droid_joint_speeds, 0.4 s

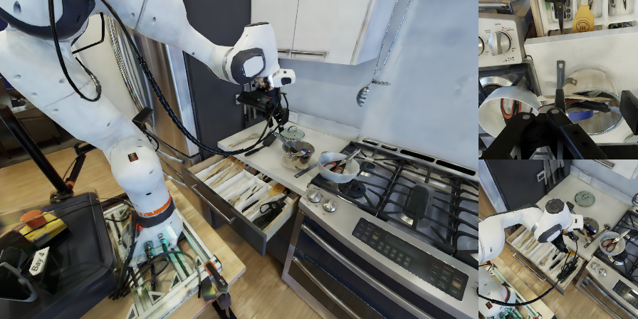R joints -6 -20 -4 -141 -3 139 -4, 493 -92 315, 28 -8 -96, 8 99 -6, 54. Camera -38 -511 634, 51 63 -58, 77 -64 -2

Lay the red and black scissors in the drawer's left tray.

[-0.07, 0.71, -0.15, 0.67, 0.31, 0.17, -0.26, 0.38]
